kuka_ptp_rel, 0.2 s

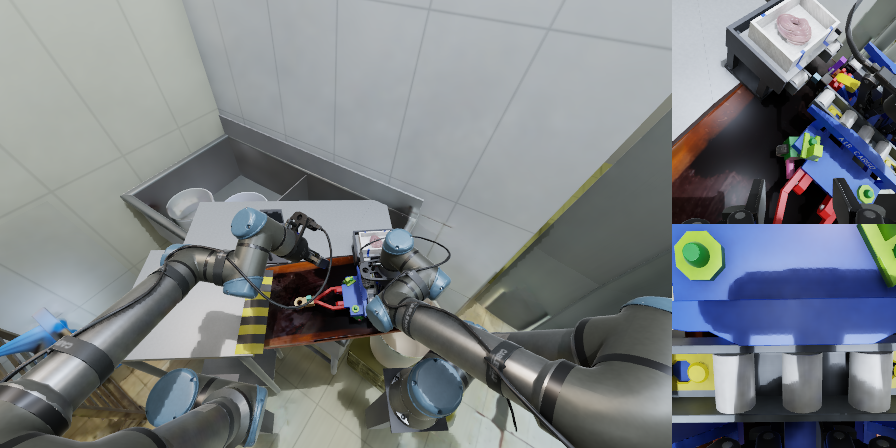R joints -53 -71 -145 -55 90 303, 303 -242 84, 0 1 -100, 100 7 0, 22. L joints -102 -73 -130 -47 62 23, 347 -34 236, 19 -54 -82, -67 -68 29, 48. Camera -92 -51 951, 63 -4 -77, -4 -100 2

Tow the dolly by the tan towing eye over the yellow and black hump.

R: PTP_REL {A1 -0.20, A2 0.02, A3 -0.01, A4 -0.02, A5 0.01, A6 -0.18}
R: GRIP(0.0)
L: PTP_REL {A1 0.00, A2 0.02, A3 -0.06, A4 0.04, A5 -0.04, A6 0.03}
L: GRIP(48.2)
